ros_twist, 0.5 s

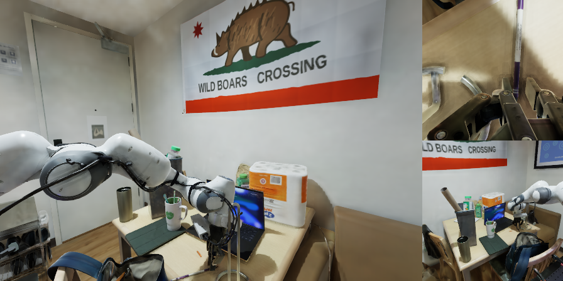R 657 -213 21, -22 6 -97, 48 88 -6, 24. Camera 211 -619 582, 75 66 -12, 66 -75 -2

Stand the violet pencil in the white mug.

twist: {linear: {x: 0.001, y: -0.001, z: -0.001}, angular: {x: 0.00, y: 0.00, z: 0.00}}
gripper: {position: 0.024}
